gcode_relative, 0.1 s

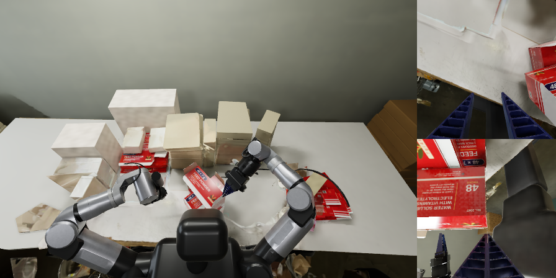R 289 -123 320, -41 56 -72, -81 -59 0, 2. L 290 214 280, 21 9 -97, 38 -93 0, 43. Camera -59 -42 1184, 63 -1 -77, -3 -100 0

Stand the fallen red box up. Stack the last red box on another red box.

T1 G91 G1 X0.0 Y0.0 Z0.0 A0.0 B0.0 C0.0 S0.0
T2 G91 G1 X0.5 Y0.4 Z0.9 A0.0 B0.0 C0.0 S44.2
